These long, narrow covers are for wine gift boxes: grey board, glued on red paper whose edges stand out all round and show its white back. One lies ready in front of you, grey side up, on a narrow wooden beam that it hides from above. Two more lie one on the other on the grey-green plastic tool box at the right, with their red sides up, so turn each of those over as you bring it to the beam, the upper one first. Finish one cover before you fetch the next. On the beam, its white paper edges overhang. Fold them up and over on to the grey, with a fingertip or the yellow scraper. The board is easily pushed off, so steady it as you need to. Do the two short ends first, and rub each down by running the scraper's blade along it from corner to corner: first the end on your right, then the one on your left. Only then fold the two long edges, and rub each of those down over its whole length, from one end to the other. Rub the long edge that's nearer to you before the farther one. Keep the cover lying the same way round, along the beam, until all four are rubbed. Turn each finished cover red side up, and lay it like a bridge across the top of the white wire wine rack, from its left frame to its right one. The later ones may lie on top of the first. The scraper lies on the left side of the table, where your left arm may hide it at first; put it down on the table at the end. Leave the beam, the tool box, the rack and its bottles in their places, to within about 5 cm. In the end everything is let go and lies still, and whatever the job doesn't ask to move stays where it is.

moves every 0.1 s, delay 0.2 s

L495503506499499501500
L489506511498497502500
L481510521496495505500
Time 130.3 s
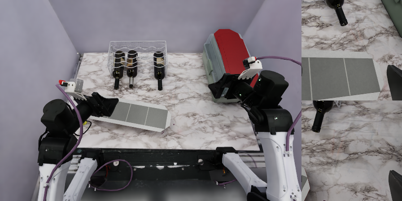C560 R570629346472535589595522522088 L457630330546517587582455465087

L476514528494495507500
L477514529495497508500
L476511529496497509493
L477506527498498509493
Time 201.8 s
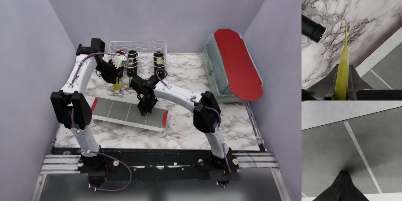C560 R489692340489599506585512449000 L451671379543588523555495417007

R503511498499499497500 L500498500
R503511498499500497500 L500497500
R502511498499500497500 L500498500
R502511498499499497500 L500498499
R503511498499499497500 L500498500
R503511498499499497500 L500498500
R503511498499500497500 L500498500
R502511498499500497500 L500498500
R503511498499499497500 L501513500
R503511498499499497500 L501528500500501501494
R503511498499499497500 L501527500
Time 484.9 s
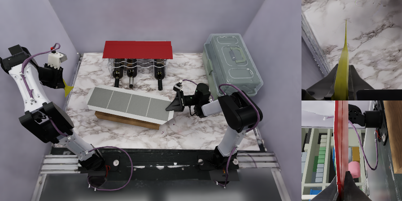C560 R517676339400502493501600505003 L391656363522584550591500459007

R499523486493496498498
R498525486493497497498
R498525486492497497498
R499520487493497497498
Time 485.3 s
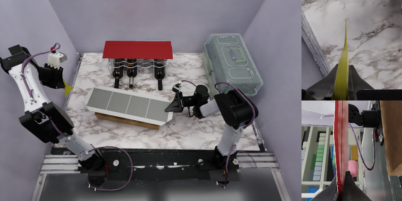C560 R517679339400501492500600506003 L391656363522584550591500459007

R500519488493498497498
R501517488492498497498
R501515488493498497498
R501515488493498497498
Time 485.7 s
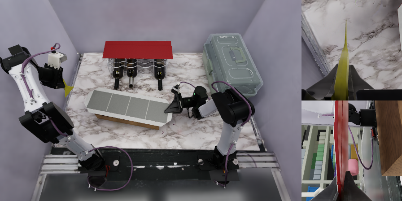C560 R516680339400501491500600506003 L391656363522584550591500459007

R501516488492498497498
R501515489492498497498
R501512491494498497498
R501506495496499498498
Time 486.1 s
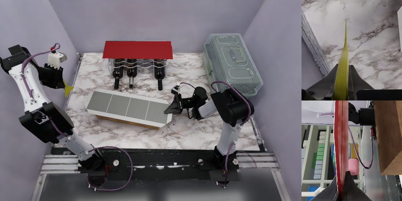C560 R516682337400502490501600503003 L391656363522584550591500459007

R501501498
hold
R500498499
R500497499
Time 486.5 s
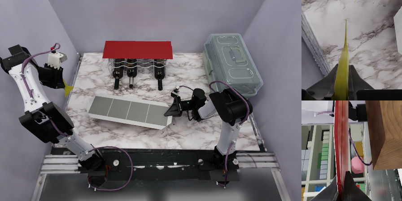C560 R516685336401503490504600498003 L391656363522584550591500459007

R500497499
R500497500
R500497500
R500497500
R500497500
R500497500
R500497500 L505500499500503500494
R500497500 L510500497500505500494
L524500494499512500494
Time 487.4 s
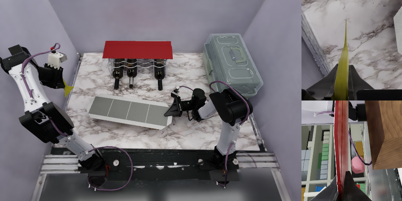C560 R516684336401503490503600498003 L391656363522584550591500459007

L537500490499518500494
L549500487500524499494
L553499485501526499494
L540499487501521499494
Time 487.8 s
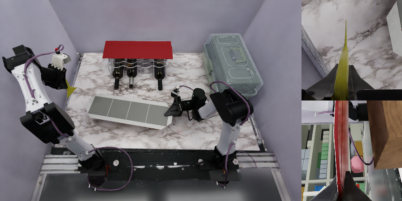C560 R516684336401503490503600499003 L398657362527585546586500449007

L540499488501521499494
L541501488500522499494
L536503489499519499494
L540502487499520498494
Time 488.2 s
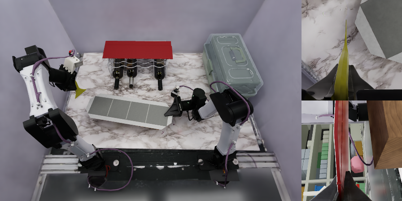C560 R516684336401503490503600499003 L410656359535584540574501432007

L541501486500521498494
L536502487499518498494
L540502486499520498494
L541502486499521498494
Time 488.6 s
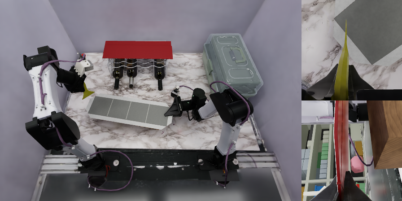C560 R516684336401503490503600499003 L421656356542585532559501419007

L535503487499518498494
L539502486499520498494
L541502485499521498494
L535502486499518499494
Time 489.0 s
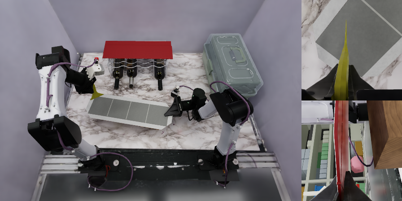C560 R516684336401503490503600499003 L431656354547584525544502410007

L539502485499520498494
L539502484498520499494
L532503486498517499494
L537503484498519499494
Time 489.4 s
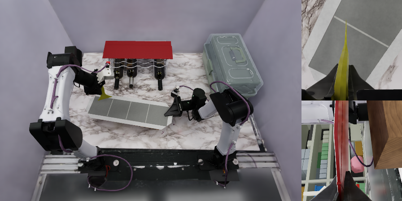C560 R516684336401503490503600499003 L442656351551584516526503404007

L537503484498520499494
L531503485497517499494
L536503484497519499494
L537503485497520499494
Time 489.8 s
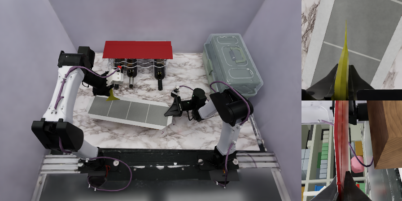C560 R516684336401503490503600499003 L454656348553585506506504400007

L531503488497517499494
R500503501 L536503489497519499494
R499505502501501500498 L537503491497519499494
R499506502 L532502493498516499494
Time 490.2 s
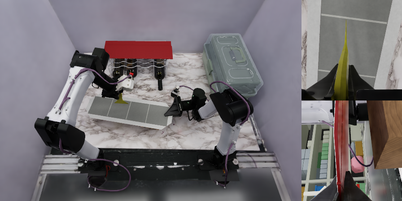C560 R516684336401503490503600499003 L464656344553585496489503401007

R499510502 L533506491497517499494
R499515502 L531510491497516499494
R500520501 L526518494497514499494
R500523501 L521524496498511499494
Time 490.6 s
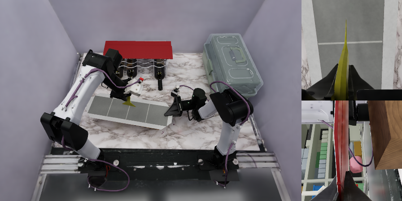C560 R516684336401503490502600501003 L473657341552585488473503404007

R500519501 L512523499498506499494
R500516501 L507525500498504499494
R500513502 L506521501499503499494
R500513502 L505520500
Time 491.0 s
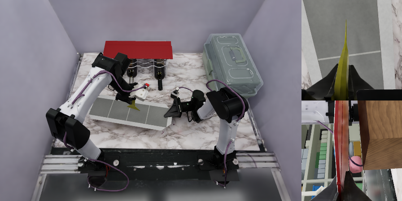C560 R516688336401503490503600500003 L477663340550585482466501406007

R500513502 L505517500
R499513502 L504514500
R500511502 L504510499
R500513502 L504510498
